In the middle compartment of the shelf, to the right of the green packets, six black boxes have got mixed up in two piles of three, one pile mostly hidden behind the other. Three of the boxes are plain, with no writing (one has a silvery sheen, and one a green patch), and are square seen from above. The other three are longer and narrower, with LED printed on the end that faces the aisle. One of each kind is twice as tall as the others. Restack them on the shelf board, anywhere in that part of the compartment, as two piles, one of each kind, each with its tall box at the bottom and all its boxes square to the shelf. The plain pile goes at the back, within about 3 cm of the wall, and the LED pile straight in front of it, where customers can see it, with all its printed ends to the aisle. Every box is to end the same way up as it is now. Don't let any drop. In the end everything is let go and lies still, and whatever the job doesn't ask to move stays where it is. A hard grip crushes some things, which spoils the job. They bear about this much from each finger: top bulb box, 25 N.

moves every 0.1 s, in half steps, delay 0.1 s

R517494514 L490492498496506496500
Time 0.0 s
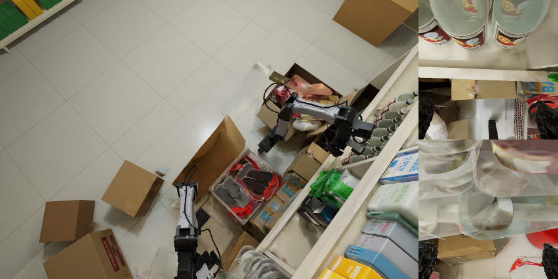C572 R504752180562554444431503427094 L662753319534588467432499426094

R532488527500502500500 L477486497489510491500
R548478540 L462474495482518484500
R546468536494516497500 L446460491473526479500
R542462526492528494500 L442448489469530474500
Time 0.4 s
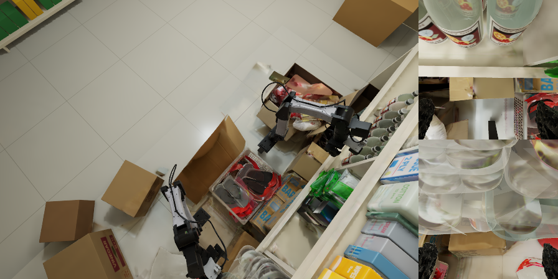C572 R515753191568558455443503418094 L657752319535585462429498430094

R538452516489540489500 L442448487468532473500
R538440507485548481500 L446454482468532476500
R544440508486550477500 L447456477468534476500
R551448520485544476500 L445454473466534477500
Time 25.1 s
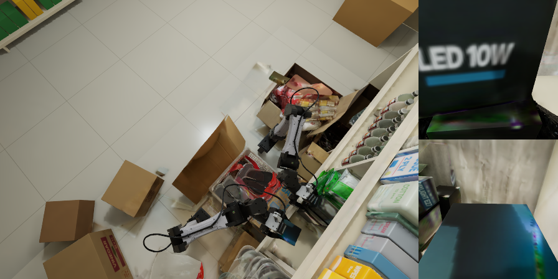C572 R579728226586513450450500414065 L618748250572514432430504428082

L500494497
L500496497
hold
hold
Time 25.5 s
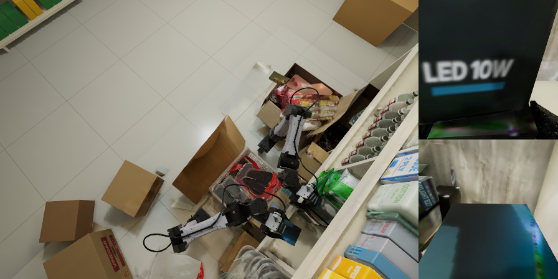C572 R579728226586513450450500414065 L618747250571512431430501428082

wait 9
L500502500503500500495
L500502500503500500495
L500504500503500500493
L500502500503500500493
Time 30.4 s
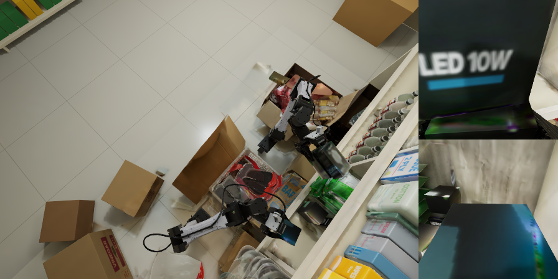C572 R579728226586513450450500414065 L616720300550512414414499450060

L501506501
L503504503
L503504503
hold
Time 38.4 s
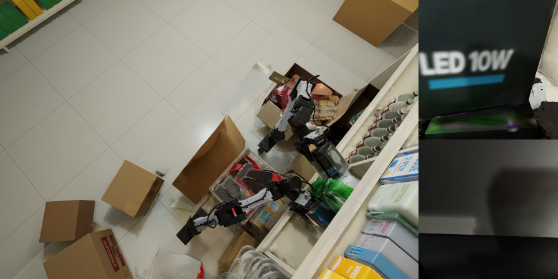C572 R624769243574513434434500425073 L616721300549513414413501451060

R497502500500500500491
R497502500500500500491
R499502499500500500491
R497502497500500500491
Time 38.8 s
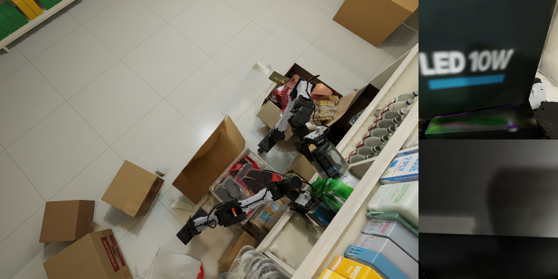C572 R624769243574513434434500425069 L616721300549513414413501451060

R499502499500500500495
R497502500500500500495
R494492497500500500495
R493480493500500500506
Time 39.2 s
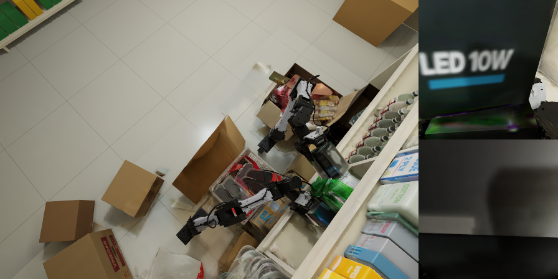C572 R624769243574513434434500425068 L616721300549513414413501451060

R483478483
R475474474
R455474457
R444474440
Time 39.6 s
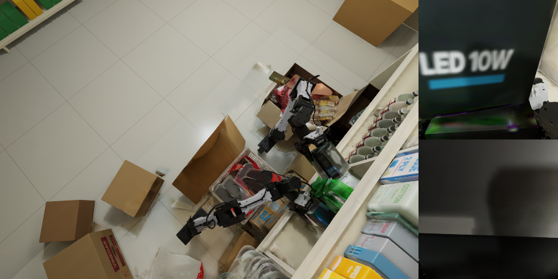C572 R621769242575514435434500425069 L616721300549513414413501451060

R434472424
R433472417
R439470414
R446470416
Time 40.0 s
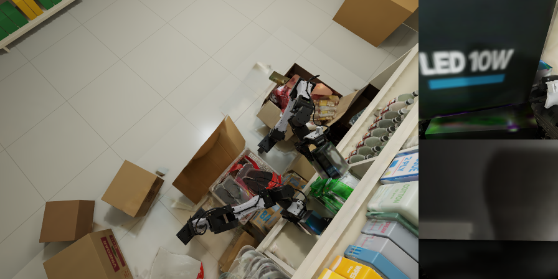C572 R611769230574515434434500425069 L616721300549513414413501451060

R470470420
R488468422
R515470427
R532470430499496496500
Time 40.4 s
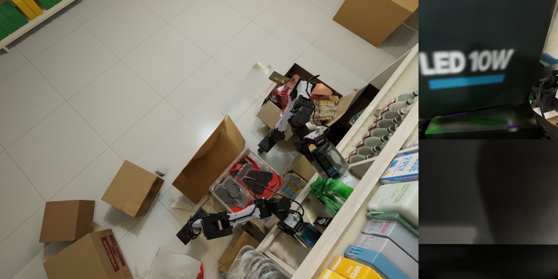C572 R608769217572516433432499427069 L616721300549513414413501451060

R546470435499494496500
R560472441497492494500
R571472447497492494500
R574474450497492494500
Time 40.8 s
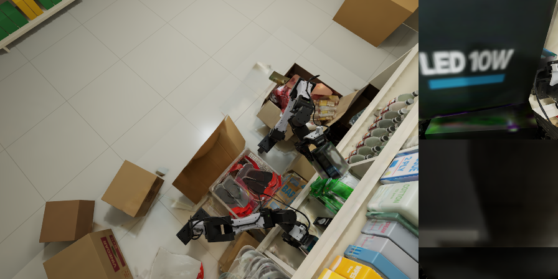C572 R614769205571516432431499428069 L616721300549513414413501451060

R571474453497492494500
R568476453497492494500
R556482462499492496500
R546488472499492496500
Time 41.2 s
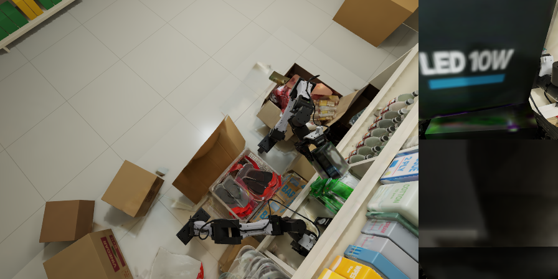C572 R623769197572516432431500428069 L616721300549513414413501451060

R531498483497492497500
R524506493497494497500
R518504496497494497500
R517504495497494497500
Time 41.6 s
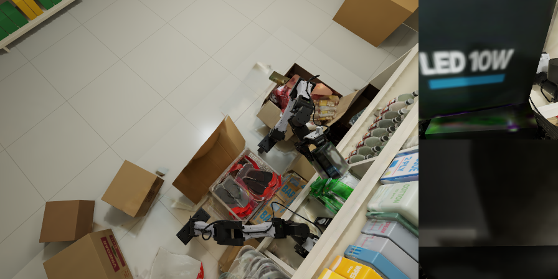C572 R625769195572515433432500427069 L616721300549513414413501451060

R516504496
R514504497
R514506497
R514504497
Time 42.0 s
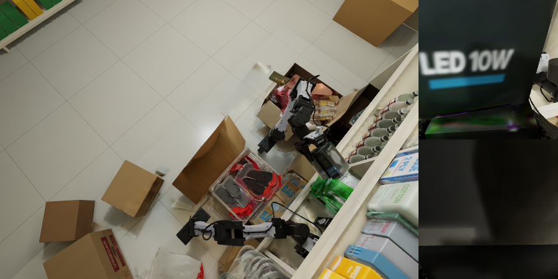C572 R626769195573514433432500426069 L616721300549513414413501451060

R511504497
R510504499
R509504497
R506504500
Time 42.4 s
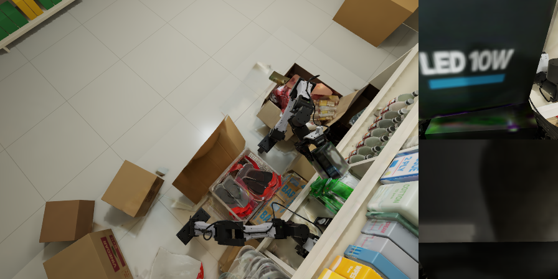C572 R627769195574513434433501426069 L616721300549513414413501451060

R503504500
R503504500
R503504500
R500504500
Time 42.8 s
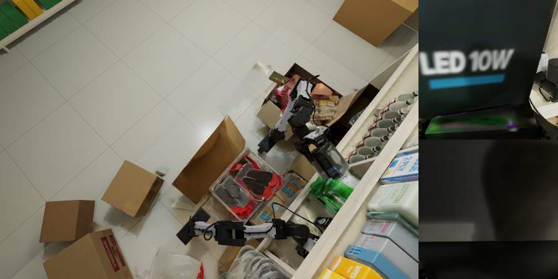C572 R628769194574513434434501425069 L616721300549513414413501451060

R499504501
R499504501
R497504503500500503525
R496504504500500503525
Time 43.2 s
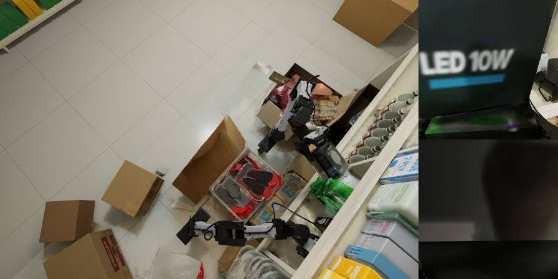C572 R628769195574513435434500425078 L616721300549513414413501451060

R484498513500502503515
R474480520
R466470528
R456460532501502493500
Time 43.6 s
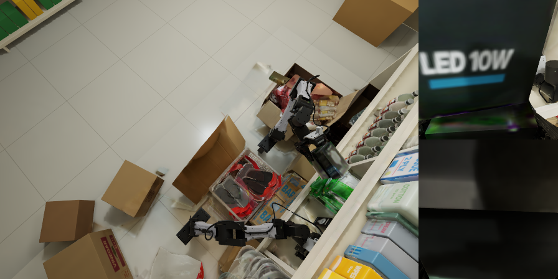C572 R627774195574517435434496425093 L616721300549513414413501451060

R444438546500502489500
R436410552500504483500
R426402561502504482500
R420400567502504482500
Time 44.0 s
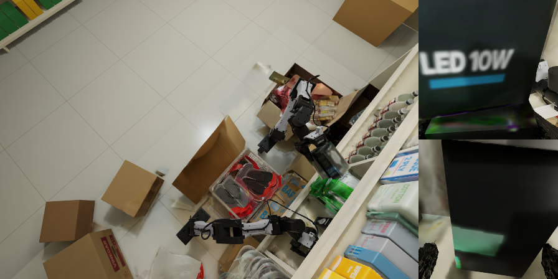C572 R622774203576520438437494422093 L616721300549513414413501451060

R417406573502502482500
R421414577503502483500
R447432580503502483500
R469448580504504484500
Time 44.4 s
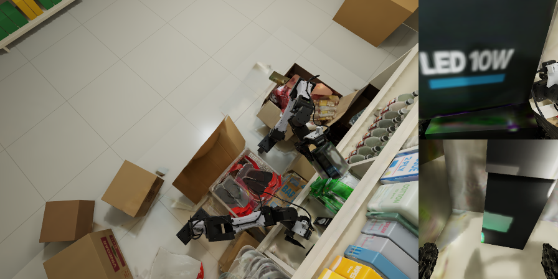C572 R615767218579518442442495419093 L616721300549513414413501451060

R498466575503504486500
R522474571504504484500
R536482563504506484500
R535492556504506487500
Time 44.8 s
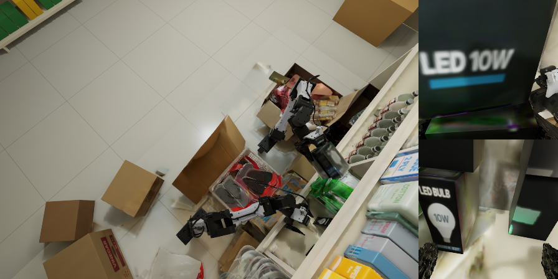C572 R619768231582517445445495417093 L616721300549513414413501451060

R522486543504506490500
R514476531504506487500
R501466516504508487500
R493464507504508487500
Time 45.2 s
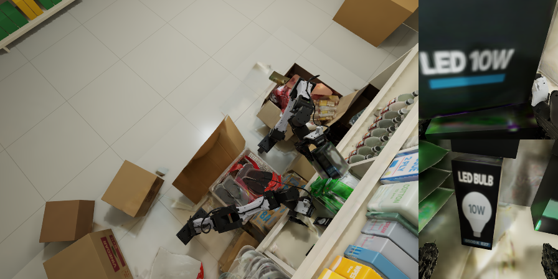C572 R624771237582517446446495416093 L616721300549513414413501451060

R489464503504508487500
R489464503504508487500
R489464503504508487500
R489464503504508487500
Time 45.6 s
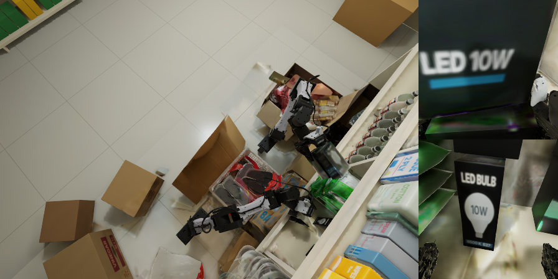C572 R624771237582517445445495416093 L616721300549513414413501451060

R490466501504508487500
R492470500504506490500
R494476497503504492500
R497480497501502493500
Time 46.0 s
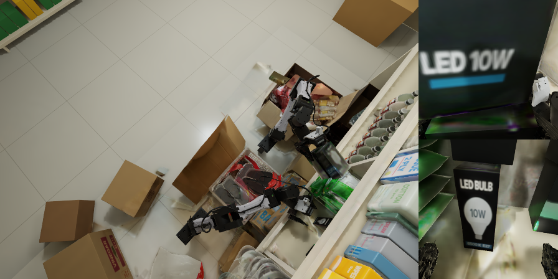C572 R623769238581515443443497418093 L616721300549513414413501451060

R499482499
R499484499
R500486500
R500488500
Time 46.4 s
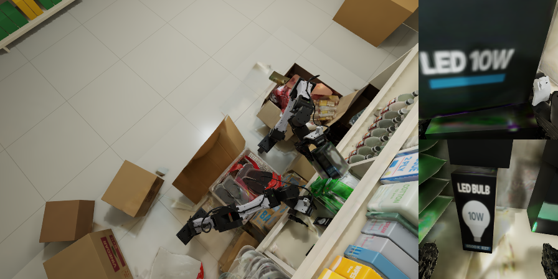C572 R623768238581514442442498419093 L616721300549513414413501451060

R497490500
R497492500
R497492500
R497494500
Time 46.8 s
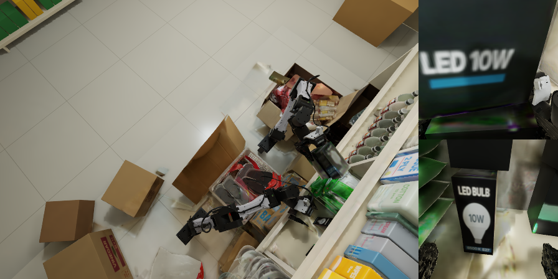C572 R623768238581514443442499419093 L616721300549513414413501451060

R497494500
R499496501
hold
hold
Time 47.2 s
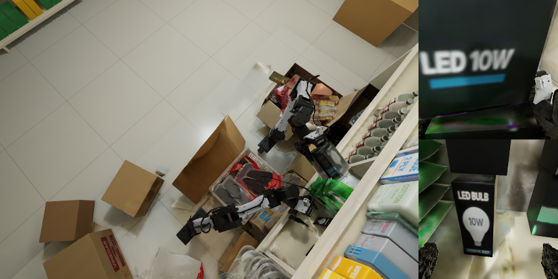C572 R623766237581513443442500418093 L616721300549513414413501451060

R500506500
R500506500
R500504500
R514508497501500501495
R530510493501500501495
R545512489501502501491
R557524489500502503491
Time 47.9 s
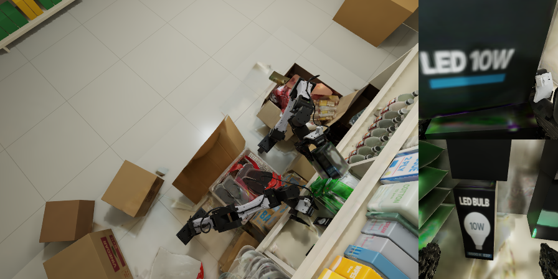C572 R624761238581510443442504418086 L616721300549513414413501451060

R564554482497502511492
R565578475496504518500
R564578471494506520500
R560568470496506518500
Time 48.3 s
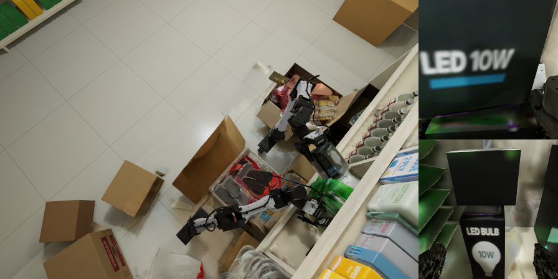C572 R632760235579509440439506421079 L616721300549513414413501451060

R555562468496506518500
R554564464496506518500
R550568465496506518500
R547574468496506518500
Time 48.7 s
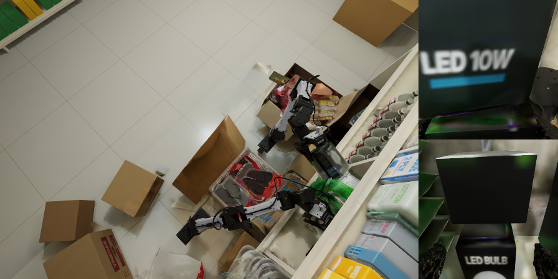C572 R638759231577508437436507423079 L616721300549513414413501451060

R537576478496504521500
R527574488496502521500
R518572493496500518500
R517570495497500517500
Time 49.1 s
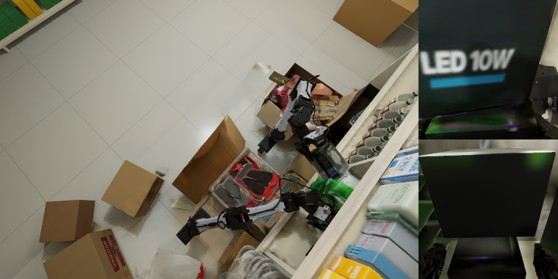C572 R641760229576509436435505424079 L616721300549513414413501451060

R517570495496500516500
R517568495496500516500
R516562493497500514500
R511544494498500510500
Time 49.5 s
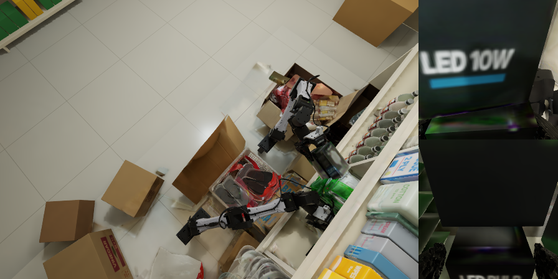C572 R642767229575512435435501424079 L616721300549513414413501451060

R504516496
R501492499
R500484503
R500486503
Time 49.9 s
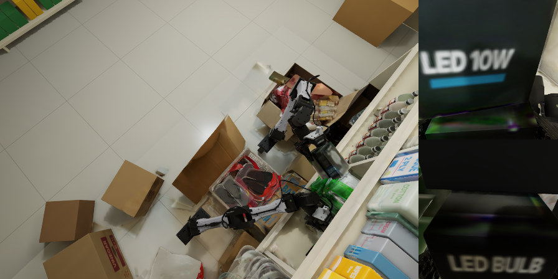C572 R643770228575514435434498424079 L616721300549513414413501451060

R499488501
R499490501
R499490501
R499490501
R499490501
R499492501
R499492501
R499492501
R499492501
R500492500
R500492500
R500494500
R499494501
R500494500500500500495
R499494499500500500495
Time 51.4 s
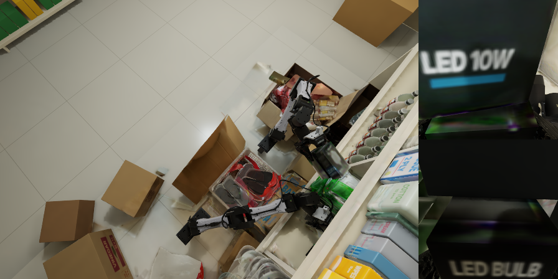C572 R643770228575514435434499424077 L616721300549513414413501451060

R499496499500500500491
R499496501500500500491
R499496501500500500491
R500496500500500500491
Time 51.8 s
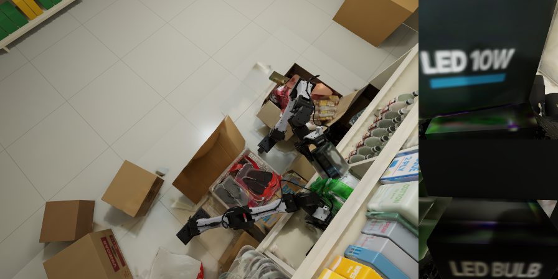C572 R643770228575514435434499424065 L616721300549513414413501451060

R499496499500500500491
R499496499500500500491
R500496500500500500491
R500498500500500500491
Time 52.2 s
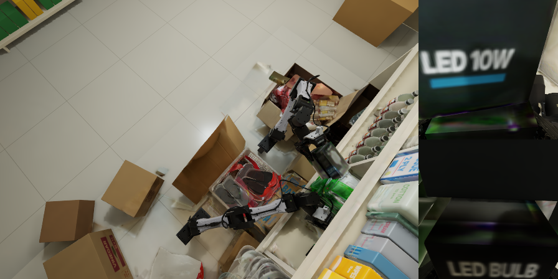C572 R643769228575514435434499424051 L616721300549513414413501451060

R500498500500500500491
R500498500500500500491
R500498500500500500491
R500498500500500500491
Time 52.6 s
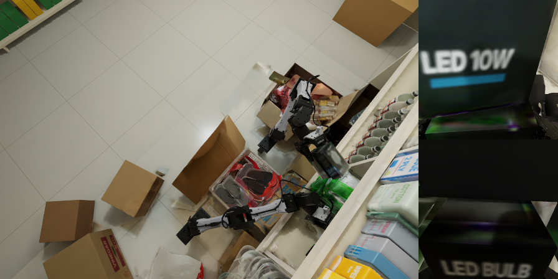C572 R643769228575514435435499424047 L616721300549513414413501451060

R500498500500500500495
R500498500500500500495
R497486500500500500495
R496474499500500500506
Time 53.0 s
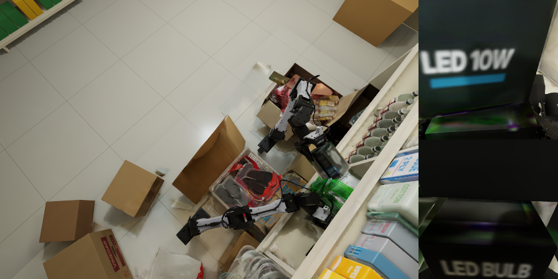C572 R643769228575514435435499424047 L616721300549513414413501451060

R486468503
R476464507
R457468514
R442476518
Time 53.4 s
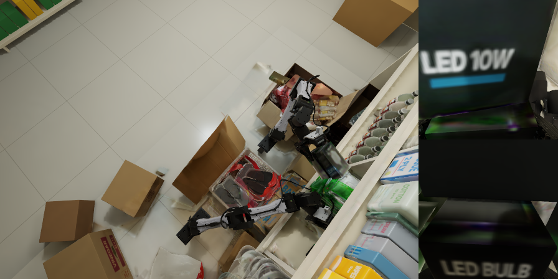C572 R641765228575515436435498424047 L616721300549513414413501451060

R433488526
R433492532501504496500
R433494526501508493500
R431494518500510492500
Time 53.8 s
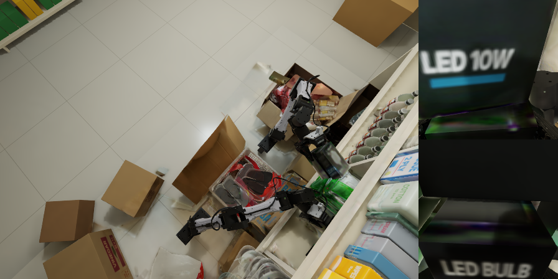C572 R632764233577517438438496422047 L616721300549513414413501451060

R425492503500510492500
R419490492500512492500
R418490474502512490500
R420490458503512489500
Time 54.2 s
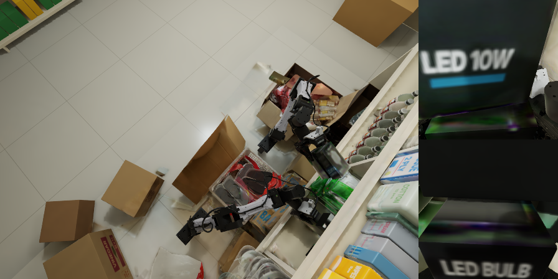C572 R621764234576517437437496422047 L616721300549513414413501451060

R424496443502510490500
R429500433502510490500
R436504429500508492500
R443506427500506492500
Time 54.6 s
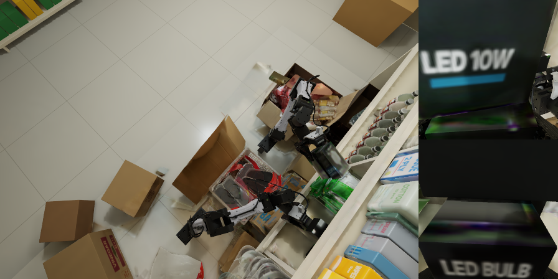C572 R609764227575516436435497424047 L616721300549513414413501451060

R457514444499504493500
R469520460
R485528479
R492532486
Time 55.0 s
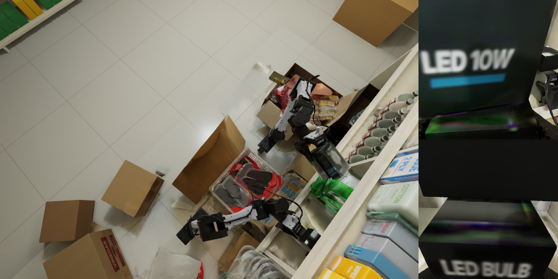C572 R604766219574515434434499425047 L616721300549513414413501451060

R494524491
R496516493
R496516493
R494518491
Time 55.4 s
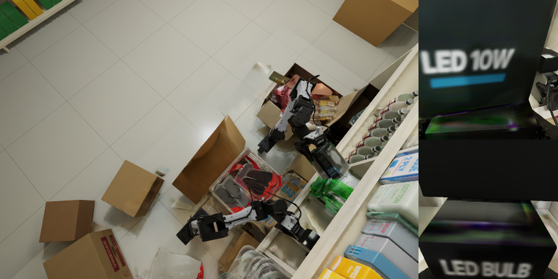C572 R604766219575514435434501425047 L616721300549513414413501451060

R494520491
R493520493
R494518494
R499510496
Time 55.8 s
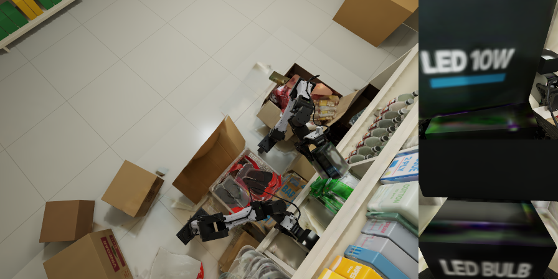C572 R603768218574514435434500425047 L616721300549513414413501451060

R500504497
hold
R499506499
R500506500
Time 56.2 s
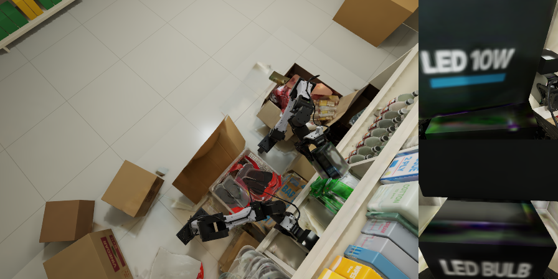C572 R603768218575513435434500425047 L616721300549513414413501451060

R500506500
hold
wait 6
R500504500501500501540
R500506500501500501540
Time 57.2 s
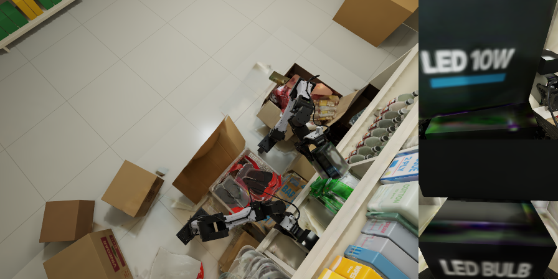C572 R603768218574513435434500425064 L616721300549513414413501451060

R500504500501500501529
R500500500501500501508
R500486500
R501474499
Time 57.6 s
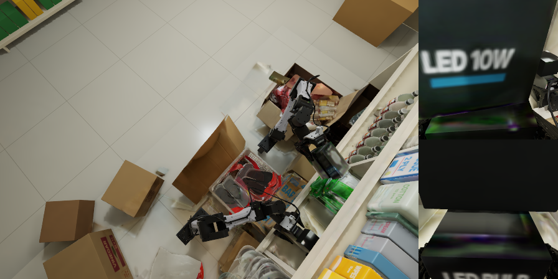C572 R603768218574513435434500425092 L616721300549513414413501451060

R501456499
R503440500
R501430499
R497426497
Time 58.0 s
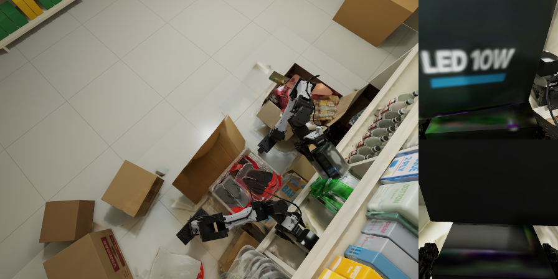C572 R604765218574514434434498425092 L616721300549513414413501451060

R496424496
R493420496
R499422493
R503426489
